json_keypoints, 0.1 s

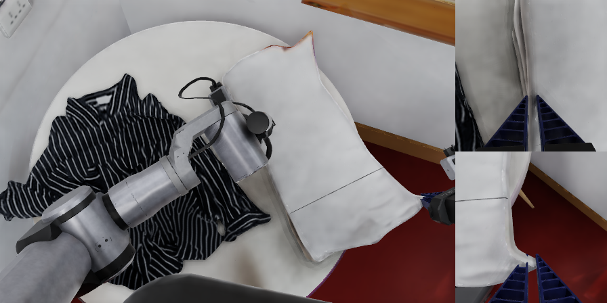R 422 -387 58, 33 39 -86, 58 -80 -14, 13. L 501 3 65, 48 -7 -88, 55 -75 36, 14. Camera 143 -7 906, 34 6 -94, 18 -98 0
{"right": {"points": [382.4, -433.9, 160.8, 412.4, -373.6, 60.1, 431.9, -400.3, 55.5]}, "left": {"points": [443.7, 10.9, 169.7, 510.4, -10.2, 70.7, 491.3, 15.8, 58.3]}}

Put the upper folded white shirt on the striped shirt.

{"right": {"points": [381.3, -433.6, 159.7, 415.2, -378.7, 58.1, 426.9, -394.7, 55.3]}, "left": {"points": [441.6, 13.8, 165.5, 503.4, -0.8, 63.2, 492.3, 14.3, 56.3]}}
